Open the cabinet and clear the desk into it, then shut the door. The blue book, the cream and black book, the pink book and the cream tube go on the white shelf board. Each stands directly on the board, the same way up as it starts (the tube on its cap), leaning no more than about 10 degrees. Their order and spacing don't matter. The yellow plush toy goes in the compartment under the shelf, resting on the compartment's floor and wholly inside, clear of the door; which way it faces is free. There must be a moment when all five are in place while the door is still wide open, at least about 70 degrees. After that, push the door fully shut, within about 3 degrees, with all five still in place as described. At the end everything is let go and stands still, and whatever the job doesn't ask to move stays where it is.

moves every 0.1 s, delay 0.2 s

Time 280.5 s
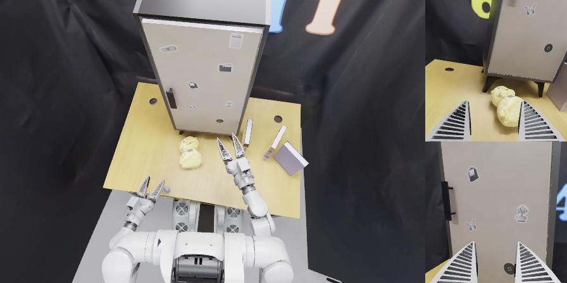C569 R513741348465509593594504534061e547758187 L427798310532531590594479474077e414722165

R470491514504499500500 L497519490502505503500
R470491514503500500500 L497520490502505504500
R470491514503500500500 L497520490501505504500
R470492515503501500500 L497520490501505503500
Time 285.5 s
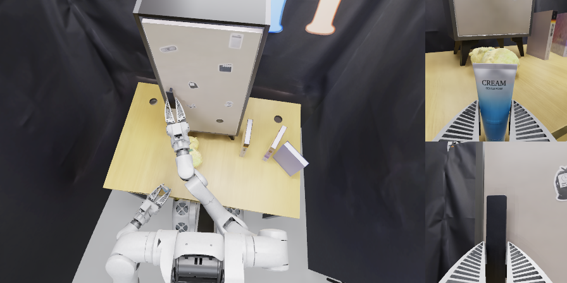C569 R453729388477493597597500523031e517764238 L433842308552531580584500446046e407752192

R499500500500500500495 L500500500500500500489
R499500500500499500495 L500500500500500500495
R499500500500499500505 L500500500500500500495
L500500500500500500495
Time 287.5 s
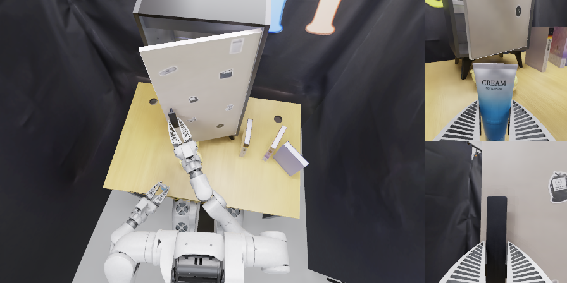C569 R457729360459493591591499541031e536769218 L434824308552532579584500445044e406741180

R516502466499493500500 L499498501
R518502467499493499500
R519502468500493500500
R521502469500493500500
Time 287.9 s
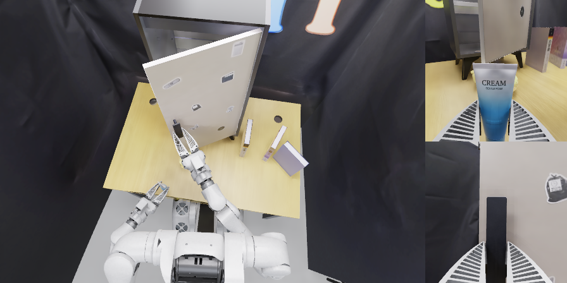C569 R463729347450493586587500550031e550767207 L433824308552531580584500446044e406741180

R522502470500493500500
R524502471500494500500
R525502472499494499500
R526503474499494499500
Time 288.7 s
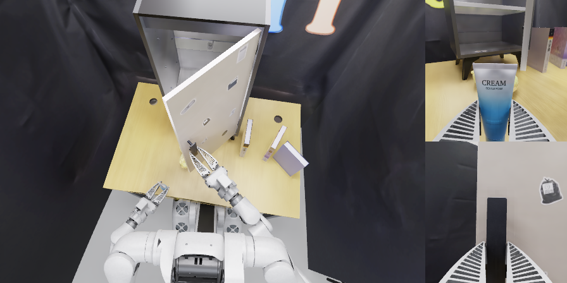C569 R482729324434492575575499566030e575749185 L433823308552531580584500446044e406741180

R530503481499494500500
R531503483499495500500
R532503484499495500500
R533503486499494500500
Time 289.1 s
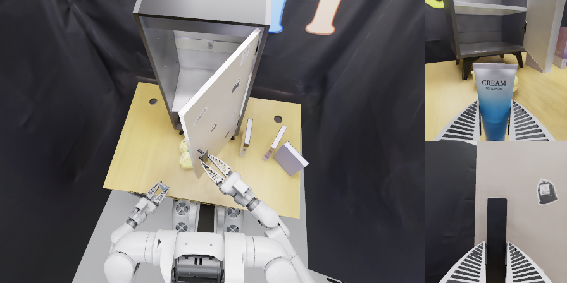C569 R493729316427493568568499573030e581738177 L433823308552531580584500446044e406741180

R534503488499494500505
R531503490499495500500
R527503493499496500500
R522502495499496500500
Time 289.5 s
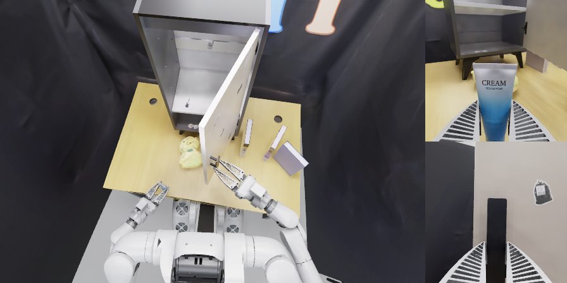C569 R506729310421493561561499579029e582732173 L433823308552531580584500446044e406741180

R513502498
R510502499
R512502499500499500500
R512502499500498500500
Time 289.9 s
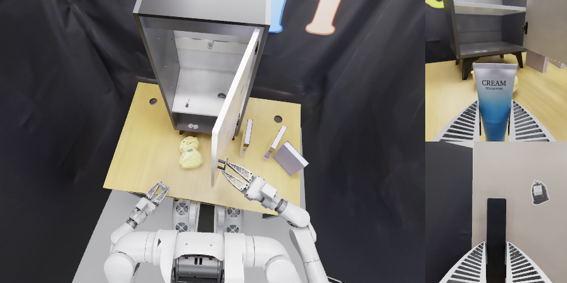C569 R513729308418493557557500582029e584731174 L433823308552531580584500446044e406741180

R510502500
R508502500
R507502500500499499500
R507502500
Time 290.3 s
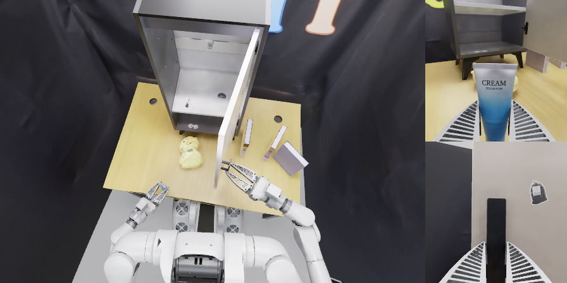C569 R517729307417492555555500583029e585731175 L433823308552531580584500446044e406741180

R506502500
R506502500500499500500
R505502500
R503502501
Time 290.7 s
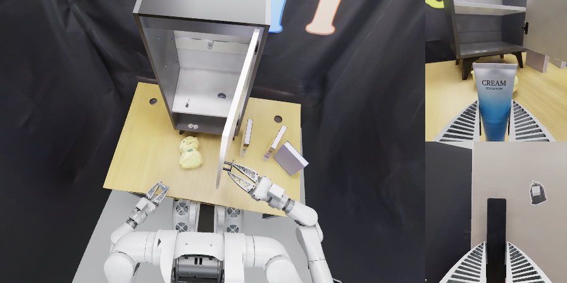C569 R519729306416492554554500584029e586731175 L433823308552531580584500446044e406741180

R502502501
R501502501
R501502501
R501502501
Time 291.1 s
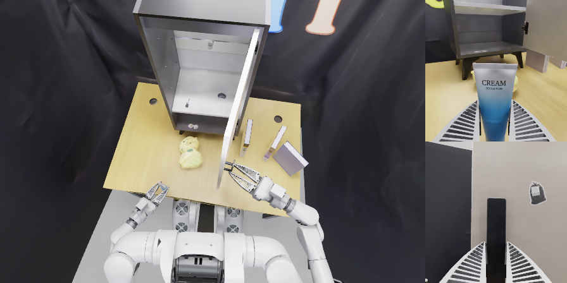C569 R520729306416492554554500584029e586732176 L433823308552531580584500446044e406741180

R501501501
R501502501
R501502501
R501501501500500499537 L506492510
R501501501500500499537 L512483521
R500501500499500499523 L517479525
R500501500500500500505 L513487515
L513487515
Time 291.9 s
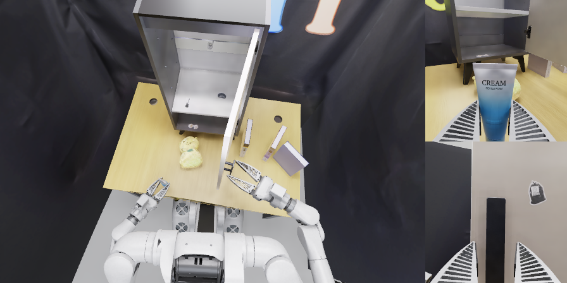C569 R520729307416493554554499584062e586732176 L436818314551531580585500447044e407741180

L516484520
L518480524
L512486517
R506500496500503500500 L512486518
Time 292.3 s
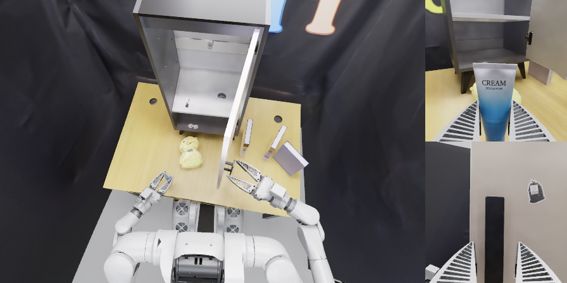C569 R521730307416493554554500584064e586731175 L441812321551531580585499447045e407741180

R513501493500505500500 L515483522
R517502491499507500500 L517478526
R512502494499505500500 L512485518
R512503496499504499500 L511485518
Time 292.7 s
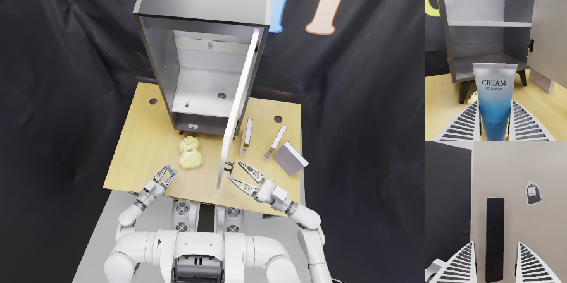C569 R523729305418492557558499582064e583730172 L447805329551531580585499447045e407743182

R516505496499505499500 L514483522
R518506495499506499500 L516478526
R513505497499504499500 L511485519
R513507502498503499534 L511484519
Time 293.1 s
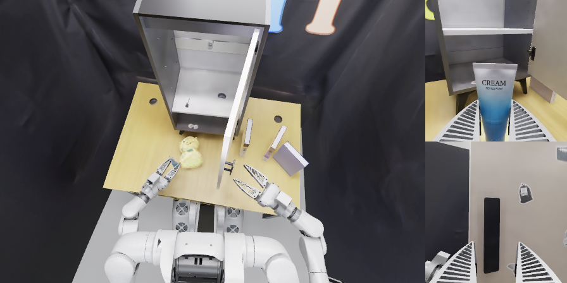C569 R528730303422493563563500578064e578727167 L452798337551531580584499446045e406746186

R514510505498502499534 L514481522
R516511506497502499519 L516476526
R511507505 L510484519
R510507505498501499500 L509483519
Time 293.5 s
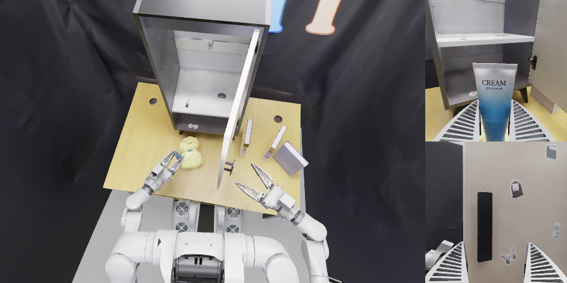C569 R534734303425496566566501575095e576726165 L458791345551531580584498446045e405751192

R512509507498502499500 L513480522
R514510508498502499500 L515475526
R510507506 L509482519
R510507507498501499500 L509481518
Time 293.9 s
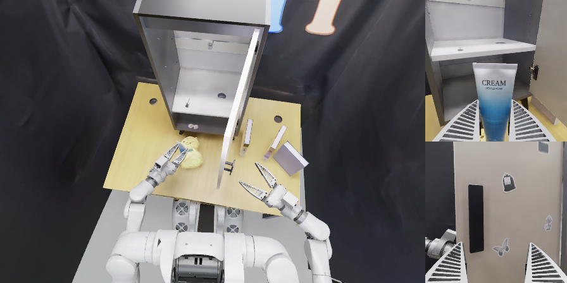C569 R538737305426499567567502574097e578726167 L463784353552531580584498446045e405756200

R513509508497501499500 L512479522
R515510508497502499500 L514474526
R510507506 L508481519
R510507506499501499500 L508479518
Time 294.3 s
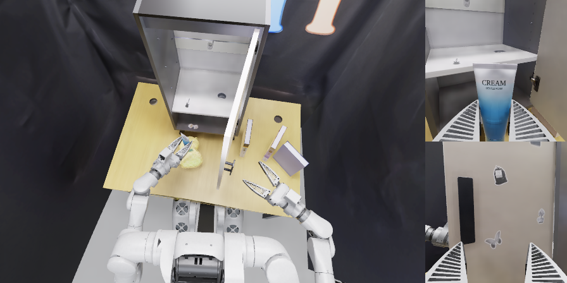C569 R542741307427502568568503573097e580727168 L469776360552532579584498446045e405761210

R513509508498501499500 L512477521
R514510509497502499500 L514471524
R510506506 L507479518
R511506506499501499500 L507478518
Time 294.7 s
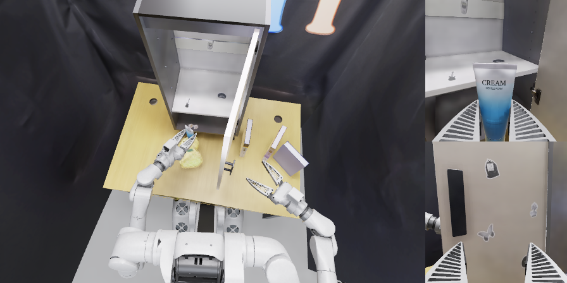C569 R547744309428505569569504572097e582728170 L474768367552532579584498446045e407764223

R514509508498501499500 L512476521
R514510509497502499500 L514471525
R510506506 L507478519
R514508508498502499500 L507483521
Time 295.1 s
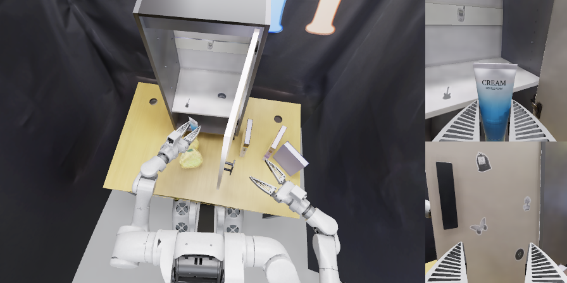C569 R551748311429508570571505571097e584729172 L480760374552532579584499445045e409767237

R520513512497502498500 L512486526
R523516514496502497500 L515486531
R523516513496502497500 L515488533
R523515513496502497500 L515493534
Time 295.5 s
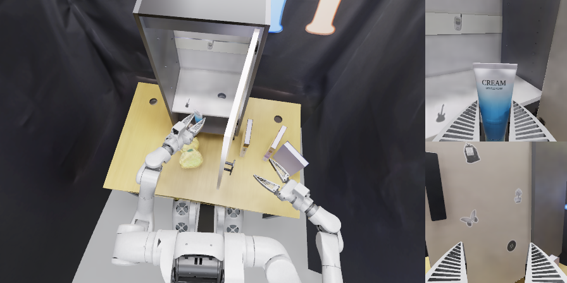C569 R557753315431512571572506569097e586730175 L486754382552531579584499445045e413766251

R523515513496502497500 L514497534
R523515512496502497500 L515497534
R523515512495502496500 L515496534
R524515512495502495500e514494511 L516496535
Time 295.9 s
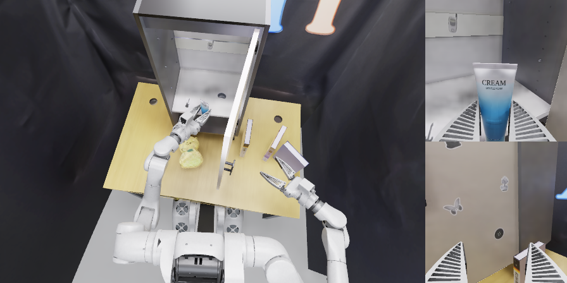C569 R567760319434519572575508566097e591731179 L493753393552532579584499445045e418764264

R524515512495503495500 L516497535
R525515511495503495500 L516496534
R525516510494502495500 L516496534
R526516510494502494500 L516496534
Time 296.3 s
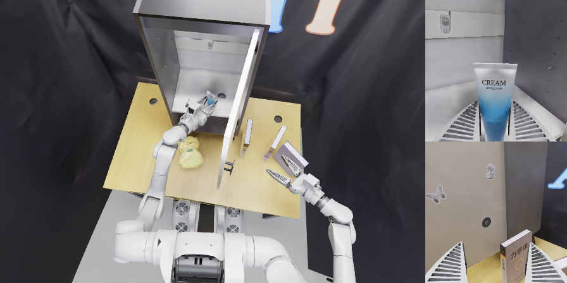C569 R576765323437528573577508563097e596730184 L501753406552532579584499446044e423761274

R526514511494502494500 L516496534
R527513511494502493500 L516496534
R528512510494502492500 L517496534
R527512509494502492500 L517496534
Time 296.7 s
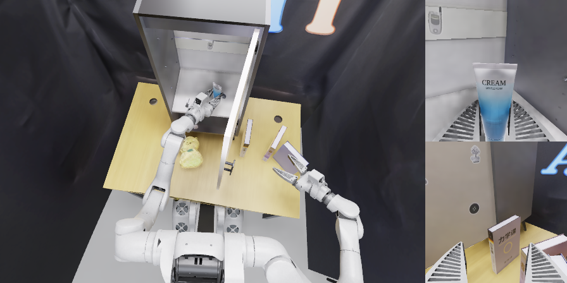C569 R586771326442539571579507561097e601727188 L509754418552532579584499446045e428756283

R527513509493502492500 L517496534
R528513508492502492500 L517496534
R529512507492502491500 L518496533
R528512507493502491500 L518495533
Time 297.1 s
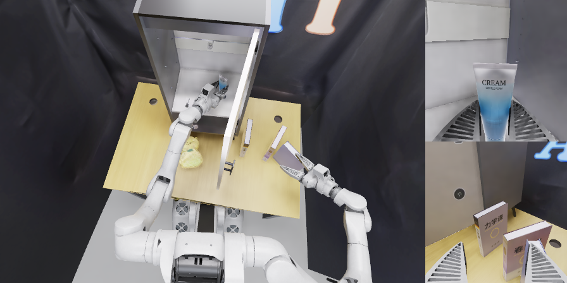C569 R597776330448551569581504558097e606724194 L516755430552532579584498446045e434749292

R526511507493502491500 L517495532
R517507504495501494500 L510494521
R515507503496501495500 L509496517
R519508503495501494500 L509500518
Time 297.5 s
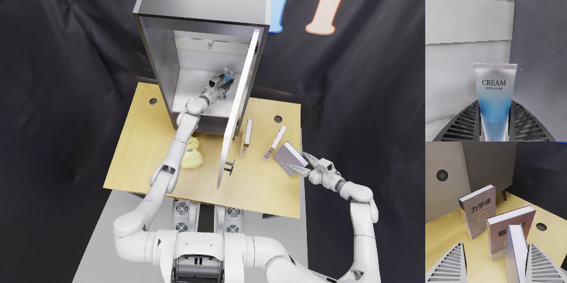C569 R607780332456563564583500556097e610720200 L523755442552532579584498446044e439740301

R518507504495501495500 L509500517e502477515
R510504502497501497500 L505497512e498483511
R509504502498501497500 L498499508
R510504502497501497500 L498502504
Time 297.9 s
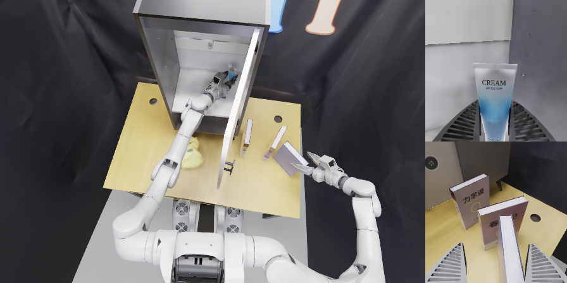C569 R613782333461569561583498555097e613718204 L528756447552532579584499446044e441733305

R511504502497501497500 L500504502
R509503502498500497500 L500503501
R507503501 L500502501
R506502501498501498500 L500502501
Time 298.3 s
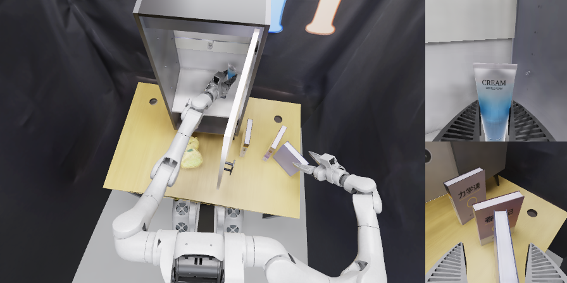C569 R617783334464573559583497555097e614716207 L527757448551532580584499446044e441731306

R506502500 L500504501
R506502501499500498500 L501504501
R506502501 L501503501e495496503
R503501500 Le495496503
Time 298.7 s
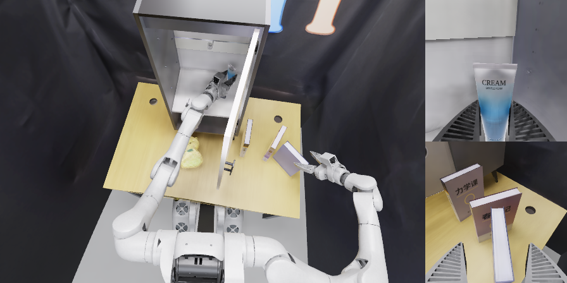C569 R619784334466574557584496555097e614716208 L527758449551531580584499446044e441731306

L495498503
L497497502
L498498502
L499498501
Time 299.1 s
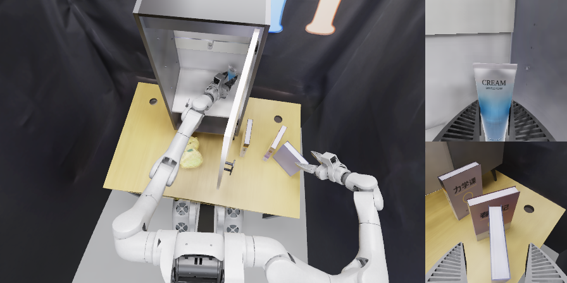C569 R620784335467575557584496555097e615715209 L528759448552532580584499446044e440731307

L500498501
hold
hold
hold
hold
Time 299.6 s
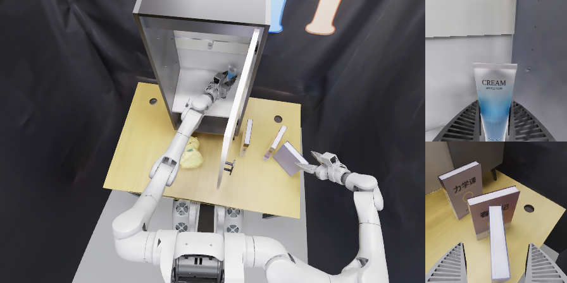C569 R620784334467575557584496555097e615715209 L528759448551531580584500446044e440731307

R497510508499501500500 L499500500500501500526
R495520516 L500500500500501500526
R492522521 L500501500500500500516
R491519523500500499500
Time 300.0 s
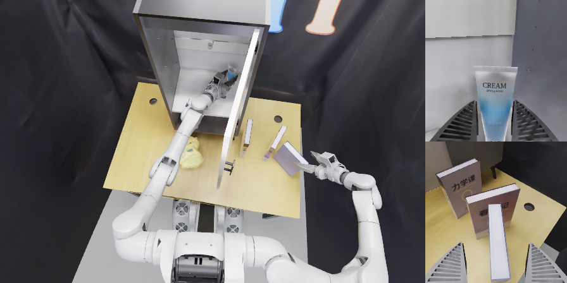C569 R620788336467576556584496554097e615715211 L527759449552531580584500446060e439731307

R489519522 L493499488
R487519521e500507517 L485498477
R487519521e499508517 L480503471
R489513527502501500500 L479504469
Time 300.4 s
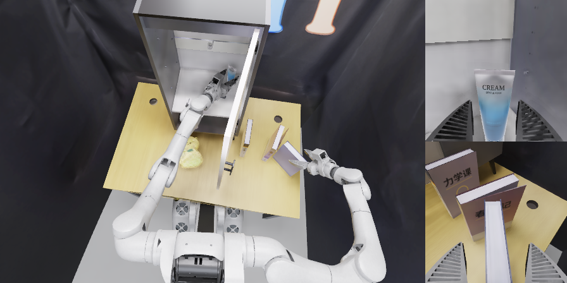C569 R616799342468577554584497554097e616715218 L526757446552530580584500445069e438734305

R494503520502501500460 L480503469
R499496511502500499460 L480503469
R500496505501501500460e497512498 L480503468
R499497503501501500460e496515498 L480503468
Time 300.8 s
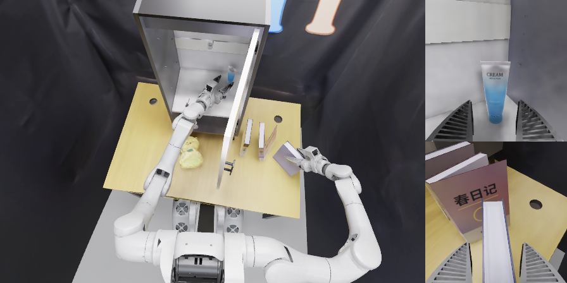C569 R613805348468577555584496554067e616717223 L518755435552530580584500445069e430745296

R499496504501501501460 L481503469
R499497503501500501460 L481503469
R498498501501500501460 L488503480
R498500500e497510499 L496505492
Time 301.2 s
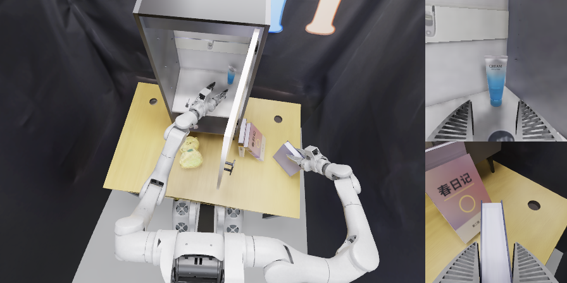C569 R613805349469577556585496553053e616720223 L510754423552530580584500446069e425752288

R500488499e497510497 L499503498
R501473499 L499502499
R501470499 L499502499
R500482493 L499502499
